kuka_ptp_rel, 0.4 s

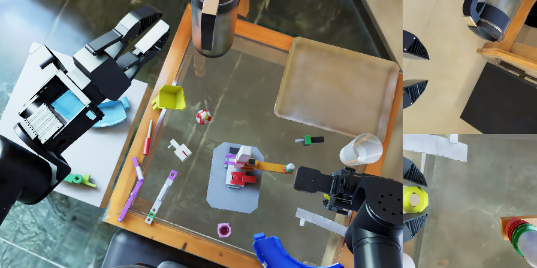R joints -9 -12 15 -54 74 0 57, 327 -263 11, 1 1 -100, 100 10 1, 35. L joints 24 23 1 -114 133 19 2, 444 179 429, 89 -45 1, 17 36 92, 29. Camera 172 16 1086, 18 6 -98, 31 -95 0

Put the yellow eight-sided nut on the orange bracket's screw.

R: PTP_REL {A1 5.45, A2 -0.77, A3 -3.37, A4 -13.25, A5 1.31, A6 0.53, A7 7.99}
R: GRIP(0.0)
L: GRIP(29.6)
